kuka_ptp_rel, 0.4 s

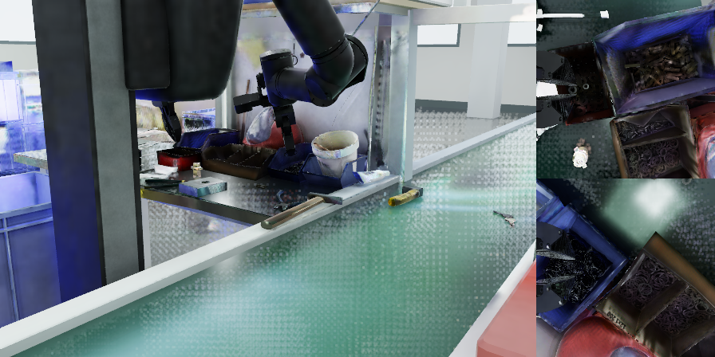R joints -44 -11 71 -86 63 25 68, 511 72 86, 48 17 -86, 61 64 47, 21. L joints -10 29 3 -101 -64 78 -99, 401 441 97, 24 -10 -96, -29 -96 3, 9. Camera -711 -795 364, 77 60 -24, 61 -79 0

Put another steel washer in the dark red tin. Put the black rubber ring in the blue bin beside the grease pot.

R: PTP_REL {A1 -0.16, A2 0.89, A3 0.03, A4 2.19, A5 -0.41, A6 -0.48, A7 -1.33}
R: GRIP(19.1)
L: PTP_REL {A1 -0.43, A2 -2.91, A3 1.23, A4 2.36, A5 1.99, A6 -2.65, A7 4.73}
L: GRIP(0.0)
